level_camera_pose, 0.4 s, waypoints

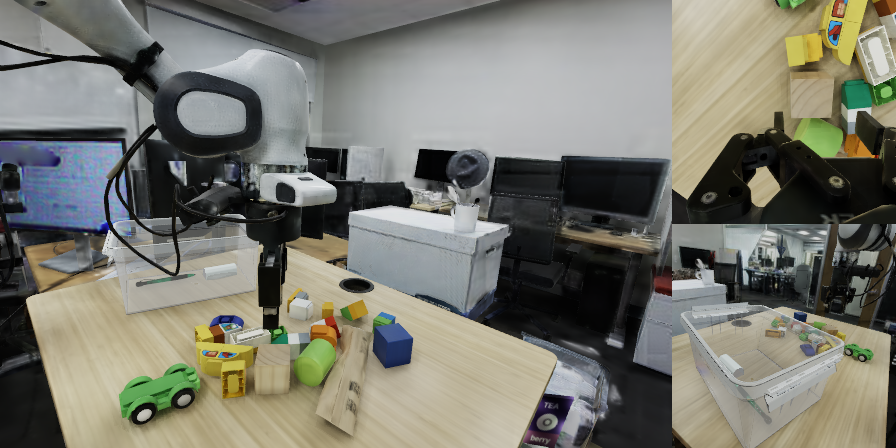R -80 247 434, 0 100 -3, -9 3 100, 67. Camera 371, 1 24 97, 100 -5 0
R480562359500600497491503600067

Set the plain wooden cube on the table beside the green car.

R480562358500600499490501599067
